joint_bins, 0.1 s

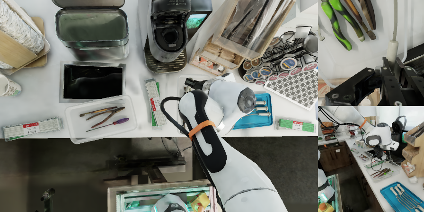R joints -10 8 2 -131 26 154 -13, 594 -66 94, 31 15 -94, 26 93 24, 15. Camera 447 205 891, 6 -16 -98, -2 -99 16

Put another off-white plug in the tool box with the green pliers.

128 131 129 128 130 130 126 1
